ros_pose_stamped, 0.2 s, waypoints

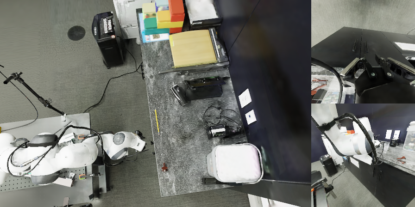R 704 70 -47, 36 4 -93, -16 99 -2, 36. Camera 768 -132 1427, 3 30 -95, 100 -10 0
pose: {position: {x: 0.7045, y: 0.0701, z: -0.0469}, orientation: {x: -0.081, y: 0.980, z: 0.007, w: 0.183}}
gripper: {position: 0.0361}

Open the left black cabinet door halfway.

pose: {position: {x: 0.7194, y: 0.0685, z: -0.0573}, orientation: {x: -0.031, y: 0.980, z: 0.003, w: 0.199}}
gripper: {position: 0.0357}
